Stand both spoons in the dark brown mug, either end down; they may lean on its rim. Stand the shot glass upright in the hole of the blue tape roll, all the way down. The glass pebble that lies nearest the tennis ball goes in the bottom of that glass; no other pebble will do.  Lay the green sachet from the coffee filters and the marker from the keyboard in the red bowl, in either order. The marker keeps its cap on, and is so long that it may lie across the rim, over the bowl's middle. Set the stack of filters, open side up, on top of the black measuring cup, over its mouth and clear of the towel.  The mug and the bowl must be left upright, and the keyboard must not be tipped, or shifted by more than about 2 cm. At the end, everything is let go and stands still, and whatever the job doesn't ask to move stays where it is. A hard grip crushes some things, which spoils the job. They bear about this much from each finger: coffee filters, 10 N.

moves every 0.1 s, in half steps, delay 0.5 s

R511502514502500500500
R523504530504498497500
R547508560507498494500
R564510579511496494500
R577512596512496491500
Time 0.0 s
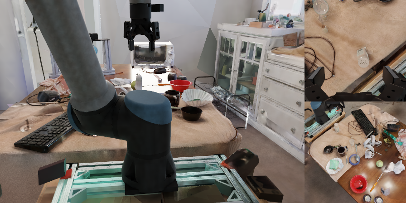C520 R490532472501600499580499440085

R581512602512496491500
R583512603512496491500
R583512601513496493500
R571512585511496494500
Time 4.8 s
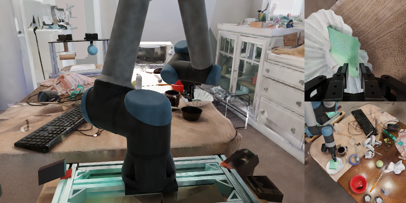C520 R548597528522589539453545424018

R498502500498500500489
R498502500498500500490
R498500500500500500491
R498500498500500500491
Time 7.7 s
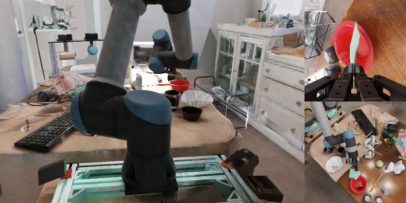C520 R532577585530571564453569446002

R501502512
hold
hold
hold
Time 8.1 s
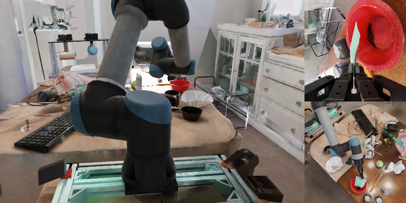C520 R533581601533564569453575453002

hold
R502508491495498503499
R502514481488498509499
R504534479488498509499
R505544483493498506499
R504546491
R503538495
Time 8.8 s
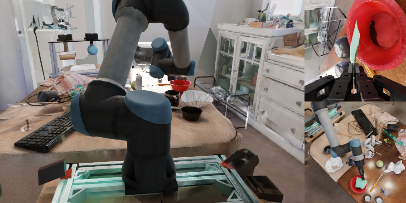C520 R533581603533564569453575453002

R504520497500500500517
R504510497500500500517
R504500499500500500517
R504500499500500500505
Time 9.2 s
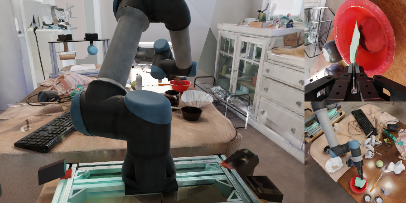C520 R533588600529569566450570448002

hold
hold
hold
hold
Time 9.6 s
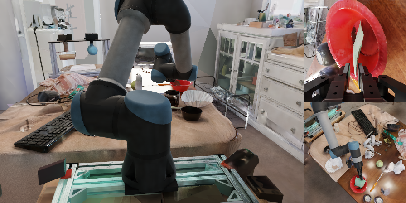C520 R533591600529569566450570448015

hold
R496482489
R491466475
R494444440500492498500
R502436414499484496500
R515436388501474496500
R524444382503470493500
R529452375503468493507
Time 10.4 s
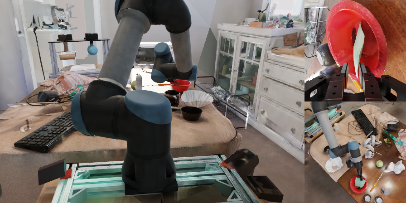C520 R533590598529570566450570448018

R529452375502468491507
R531458375503466493507
R535462374505466493500
R539478373503464493500
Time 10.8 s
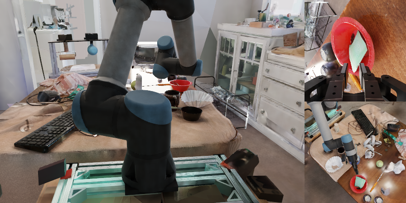C520 R535580580521569569459570442018

R541488375502464491500
R548512380502466491500
R553524381503468493500
R557546390503470493500
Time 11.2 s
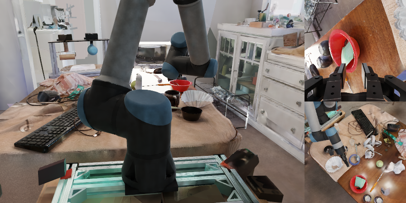C520 R540574560511568572473572436025

R556556396503472493500
R552562418503476493500
R545560431501480496500
R531546455500486498500
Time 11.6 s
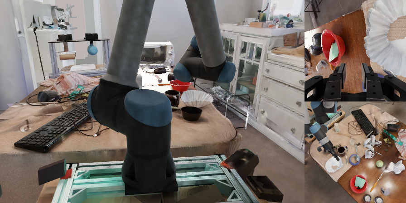C520 R547575538498567574491574433025

R522536467500492498500
R509516486
R503508495
hold
